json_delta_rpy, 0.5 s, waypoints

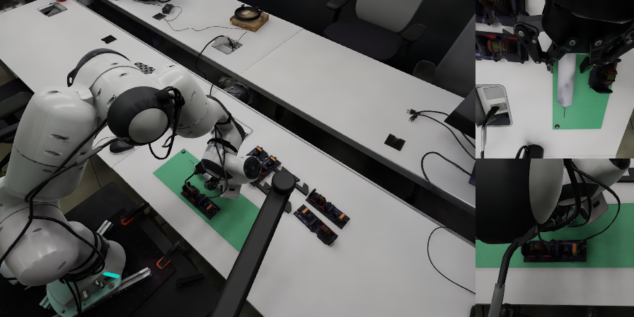R 479 21 33, -2 58 -82, -100 -2 0, 66. Camera 145 -435 977, 41 39 -82, 69 -73 0

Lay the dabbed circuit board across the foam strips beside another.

{"arm": {"position": {"x": -10.8, "y": 0.3, "z": 41.6}, "rotation": {"roll": -3.8, "pitch": -0.1, "yaw": -0.1}, "grip": 0.81}}
